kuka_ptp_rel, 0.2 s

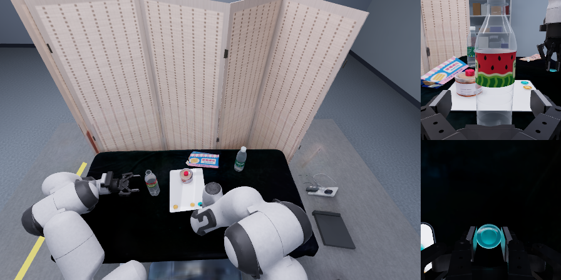R joints 21 9 4 -151 -1 161 65, 388 -61 65, 1 2 -100, -99 -12 -1, 26. L joints 42 51 -5 -97 -64 80 105, 545 362 122, 20 -98 -3, -98 -20 0, 85. Camera -60 -49 1156, 69 1 -72, 5 -100 4

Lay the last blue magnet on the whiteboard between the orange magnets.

R: PTP_REL {A1 1.71, A2 2.66, A3 0.16, A4 4.48, A5 -0.36, A6 -1.85, A7 2.11}
R: GRIP(12.2)
L: GRIP(85.0)
